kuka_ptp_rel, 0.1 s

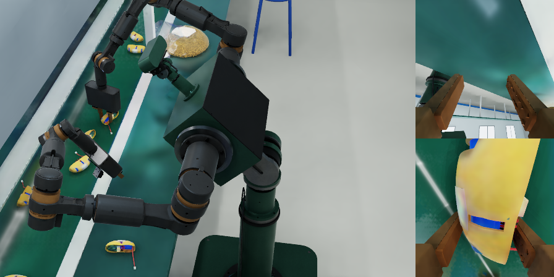R joints 59 71 123 83 117 -41 -25, 656 -348 6, 1 0 -100, -94 34 -1, 36. L joints -64 73 21 -92 43 -63 73, 472 86 117, -34 -36 -87, 74 -67 -1, 37. Base. Camera -44 1417 1331, 13 -78 -61, -99 -16 0

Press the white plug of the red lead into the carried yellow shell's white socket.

R: PTP_REL {A1 1.27, A2 -0.28, A3 0.61, A4 0.46, A5 0.56, A6 -1.85, A7 -0.34}
R: GRIP(29.3)
L: GRIP(36.7)
